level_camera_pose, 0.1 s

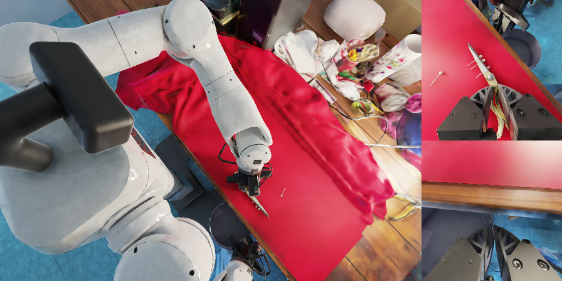R 144 831 -171, 36 87 34, 68 0 -73, 4. L 134 740 19, 10 90 -42, -99 4 -15, 18. Camera 758, 0 96 27, 100 0 0
R536708207536587534568500427004 L533685255510590458401504485018

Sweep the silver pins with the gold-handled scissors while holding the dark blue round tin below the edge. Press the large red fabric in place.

R536708207536587534568500427000 L526685249509590457401503486000
